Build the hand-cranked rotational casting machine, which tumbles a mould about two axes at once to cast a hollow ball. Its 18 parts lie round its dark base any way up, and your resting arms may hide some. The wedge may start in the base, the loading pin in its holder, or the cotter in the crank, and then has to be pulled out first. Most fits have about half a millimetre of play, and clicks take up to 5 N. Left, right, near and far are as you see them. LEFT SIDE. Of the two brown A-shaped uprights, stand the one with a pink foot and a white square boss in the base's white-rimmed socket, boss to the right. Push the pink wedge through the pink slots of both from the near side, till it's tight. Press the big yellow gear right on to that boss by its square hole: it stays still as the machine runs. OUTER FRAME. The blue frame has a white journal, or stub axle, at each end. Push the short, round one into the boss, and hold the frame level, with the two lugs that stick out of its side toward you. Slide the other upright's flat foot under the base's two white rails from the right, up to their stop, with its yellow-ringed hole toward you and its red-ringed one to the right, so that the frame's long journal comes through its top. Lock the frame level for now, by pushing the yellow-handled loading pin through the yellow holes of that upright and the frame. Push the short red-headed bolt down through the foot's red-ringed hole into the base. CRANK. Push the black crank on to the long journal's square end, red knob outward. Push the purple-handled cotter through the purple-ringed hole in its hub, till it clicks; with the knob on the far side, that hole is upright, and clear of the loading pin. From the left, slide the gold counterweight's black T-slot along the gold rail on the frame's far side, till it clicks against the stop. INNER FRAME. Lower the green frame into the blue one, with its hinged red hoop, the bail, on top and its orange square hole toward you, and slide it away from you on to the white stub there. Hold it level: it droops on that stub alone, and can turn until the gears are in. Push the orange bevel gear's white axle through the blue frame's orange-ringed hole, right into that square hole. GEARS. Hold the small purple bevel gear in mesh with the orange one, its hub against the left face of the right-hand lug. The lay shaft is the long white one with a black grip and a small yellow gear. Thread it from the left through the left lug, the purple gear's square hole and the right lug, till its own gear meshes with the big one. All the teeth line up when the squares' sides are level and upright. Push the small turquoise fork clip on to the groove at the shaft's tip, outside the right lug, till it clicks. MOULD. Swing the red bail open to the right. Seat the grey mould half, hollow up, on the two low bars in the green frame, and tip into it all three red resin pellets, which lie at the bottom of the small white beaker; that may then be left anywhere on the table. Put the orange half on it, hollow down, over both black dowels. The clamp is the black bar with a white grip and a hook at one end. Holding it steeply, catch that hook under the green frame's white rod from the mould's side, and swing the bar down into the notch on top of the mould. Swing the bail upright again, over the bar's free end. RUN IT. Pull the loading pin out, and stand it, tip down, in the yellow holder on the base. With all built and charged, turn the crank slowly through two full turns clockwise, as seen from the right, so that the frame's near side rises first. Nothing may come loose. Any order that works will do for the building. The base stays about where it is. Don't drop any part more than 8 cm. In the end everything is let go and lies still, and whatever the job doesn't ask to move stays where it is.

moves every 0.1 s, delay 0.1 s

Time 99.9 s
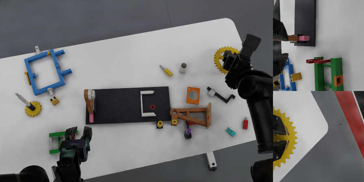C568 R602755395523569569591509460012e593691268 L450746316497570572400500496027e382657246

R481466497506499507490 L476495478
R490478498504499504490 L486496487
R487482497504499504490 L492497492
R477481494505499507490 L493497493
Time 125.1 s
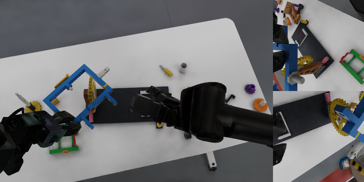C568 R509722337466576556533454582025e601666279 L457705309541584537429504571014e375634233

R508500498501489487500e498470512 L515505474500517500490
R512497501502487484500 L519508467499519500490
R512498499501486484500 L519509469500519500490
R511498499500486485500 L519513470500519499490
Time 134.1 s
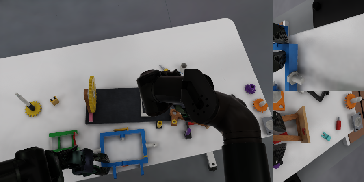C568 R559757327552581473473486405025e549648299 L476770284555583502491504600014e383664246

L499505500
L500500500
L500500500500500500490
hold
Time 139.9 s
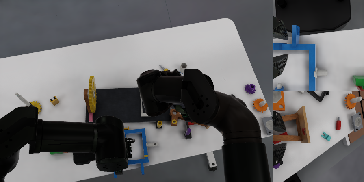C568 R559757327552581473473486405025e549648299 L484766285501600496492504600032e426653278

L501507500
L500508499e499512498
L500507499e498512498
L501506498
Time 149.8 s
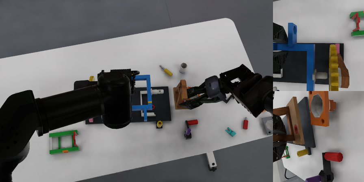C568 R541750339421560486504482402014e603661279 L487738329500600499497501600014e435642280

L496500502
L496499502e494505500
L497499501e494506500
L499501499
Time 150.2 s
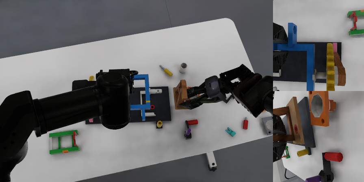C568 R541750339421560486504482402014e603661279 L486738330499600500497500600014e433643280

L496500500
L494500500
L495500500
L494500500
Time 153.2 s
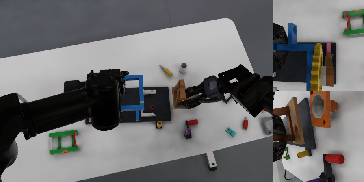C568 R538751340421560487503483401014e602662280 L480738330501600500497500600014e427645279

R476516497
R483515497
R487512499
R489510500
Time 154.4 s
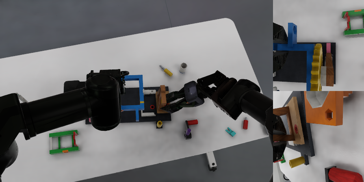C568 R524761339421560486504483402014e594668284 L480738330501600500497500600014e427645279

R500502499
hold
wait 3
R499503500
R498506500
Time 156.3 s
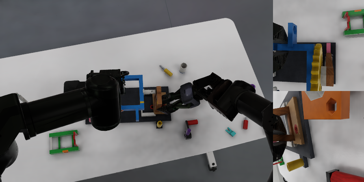C568 R521763338421561487502483402014e592669285 L480738330501600500497500600014e427645279

R493500500
R493500499
R500500500
R500500500
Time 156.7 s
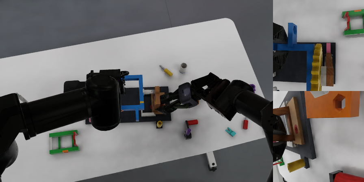C568 R519763338422561487502482402014e592669285 L480738330500600500497500600014e427645279

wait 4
R499500500
R496500500
R493500500
R491499499501501499490
R500500500500500500490
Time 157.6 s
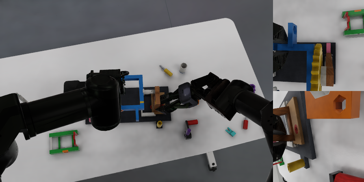C568 R519763339422561488502483402014e592669285 L480738330500600500497500600014e427645279

R500500500500500500490
hold
hold
hold
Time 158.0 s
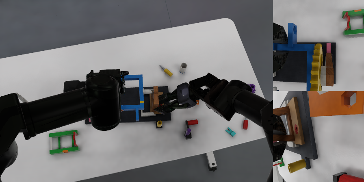C568 R518763339422561488502483401014e592668285 L480738330501600500497500600014e427645279

hold
R502500500500500500514
R501500500500500500514
R501500500500500500512
R501500500500500500505
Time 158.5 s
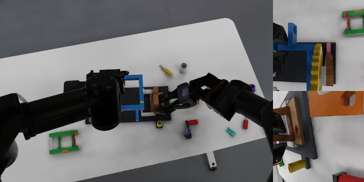C568 R518763339422561488502483401023e592668285 L480738330501600500497500600014e427645279

hold
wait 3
R505497501
R509493501
R512490502
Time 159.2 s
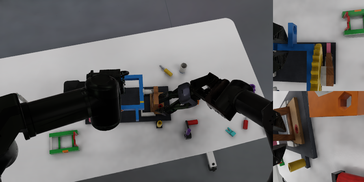C568 R519762339422561488502483401026e593668285 L480738330501600500497500600014e427645279

R512490501
R516488502
R519486502
R515488503
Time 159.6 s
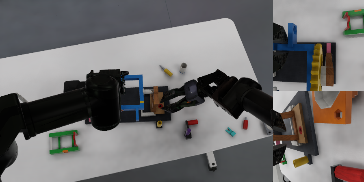C568 R525758340422561488502483401026e596665284 L480738330501600500497500600014e427645279

R510492501
R504496500
hold
hold
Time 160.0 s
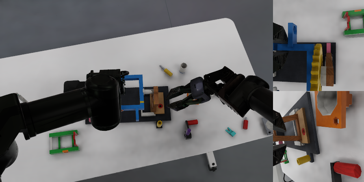C568 R529755340422561488502483401026e598663283 L480738330501600500497500600014e427645279

hold
R500488499500500499531
R500475499500500499531
R503482506503499493524
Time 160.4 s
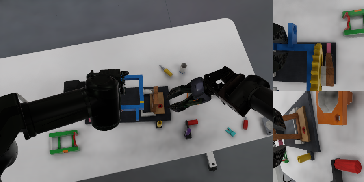C568 R529752340423562488502483402040e599661282 L480738330501600500497500600014e427645279

R507498509506499486509
R507506508507498484500
R506508507506497485500
R505511507505497484500
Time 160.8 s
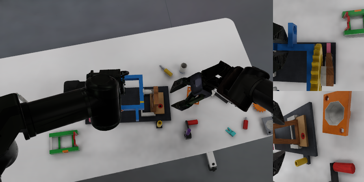C568 R533752343436577492500491400056e601653283 L480738330501600500497500600014e427645279

R504512506506497484500
R500513504505497487500
R497514502503498490500
R495514501502498492500
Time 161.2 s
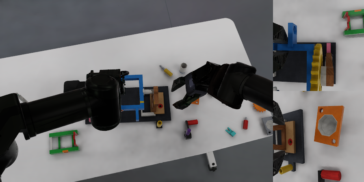C568 R535758346454589497502498400056e598649286 L480738330501600500497500600014e427645279

R496510501501499494500
R496507500
R495506500
R496508499
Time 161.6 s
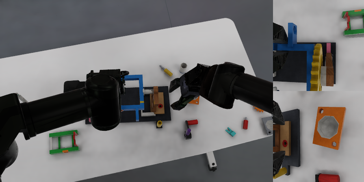C568 R534761346460592498503500400056e594649288 L480738330501600500497500600014e427645279

R496508499
R495507499
R494506499
R496504499
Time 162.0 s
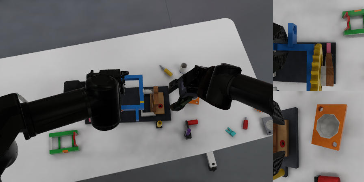C568 R533764346460592498503499400056e593650289 L480738330501600500497500600014e427645279

R498501500
hold
R498500500
R498500499
R498500499
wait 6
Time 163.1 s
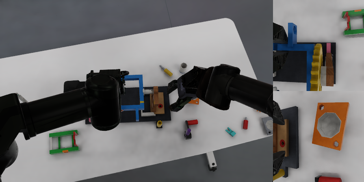C568 R532765346460592498503499400056e592651289 L480738330501600500497500600014e427645279

L500500501500499499490
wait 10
R499505501
R498509501
R499507500
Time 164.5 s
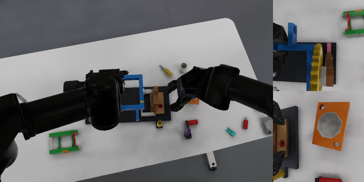C568 R531766346460592498503499400056e592651289 L480738330501600500497500600014e427645279

R500505500501500501500
R499506501
R501507500
R501507501
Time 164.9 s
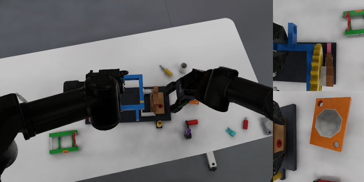C568 R531768346459591499503500400056e591653289 L480738330501600500497500600014e427645279

R499507502
R500508501
R500504500
hold
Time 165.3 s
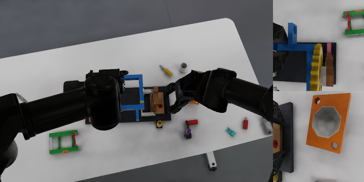C568 R530771346459591499503500400056e590655290 L480738330501600500497500600014e427645279

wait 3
R499500501
R497500501
R495500501
R494500501
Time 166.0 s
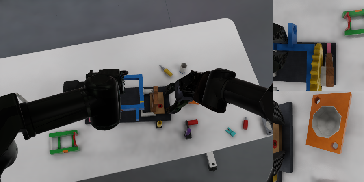C568 R530771346459591499503500400056e590655290 L480738330501600500497500600014e427645279

R493499500
R492499499
R500500500
R500500500500500500500
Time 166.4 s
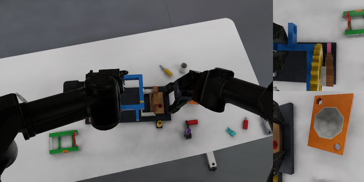C568 R529771346460592499503500400056e589655290 L480738330501600500497500600014e427645279

hold
hold
hold
hold
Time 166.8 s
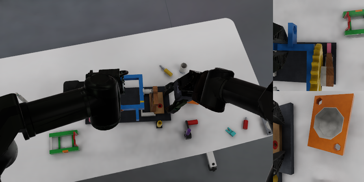C568 R529771346460592499503500400056e589655290 L480738330501600500497500600014e427645279

L500500500
L500499499
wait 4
R498500500
R496500500
R495500500
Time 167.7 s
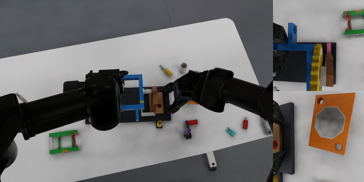C568 R529771346460592499503500400056e589655290 L480738330501600500497500600014e426645279

R495500500
R495500500
R495500500
R495500500
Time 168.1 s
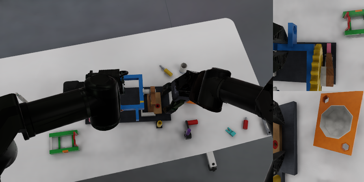C568 R527771346460592499503500400056e588655291 L480738330501600500497500600014e426645279

R495500500
R495499500
R495499500
R494499500
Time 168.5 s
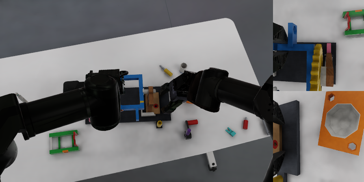C568 R525771346460592499503500400056e587655291 L480738330501600500497500600014e426645279

R493499500
R492499499
R500500500500500500500
hold
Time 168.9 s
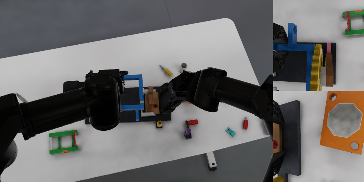C568 R525771346461592499502500400057e586655292 L480738330501600500496500600014e426645279

hold
hold
L500501501
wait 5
R498500500
R496500500
R494499500
R493499500
R500500500
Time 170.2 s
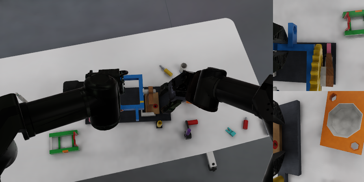C568 R525771346461592499502500400057e586655292 L480738330501600500496500600014e426645279

hold
hold
hold
hold
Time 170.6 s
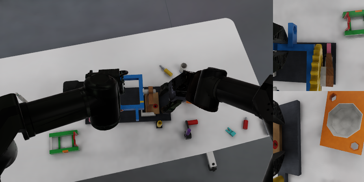C568 R525771346461592499502500400057e586655292 L480738330501600500496500600014e426645279

hold
L500501501
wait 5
L500500500
hold
hold
hold
hold
R498500500
R496500500
R495499500
R500500500
R500500500
R505501501
R505502501
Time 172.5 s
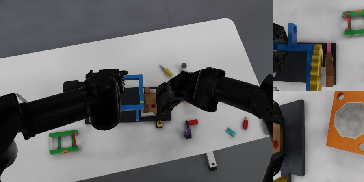C568 R522771346459591499503500400057e586655292 L480738330501600500496500600014e427645279

R505502501
R505502500
R505502500
R504502500
R502501500
R500500501
R498500501
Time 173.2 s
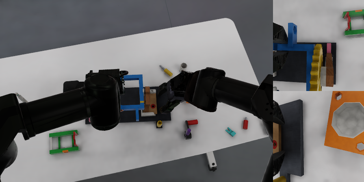C568 R523771346460592499503500400057e586655292 L480738330501600500497500600014e426645279

R497500500
R497501500
hold
hold
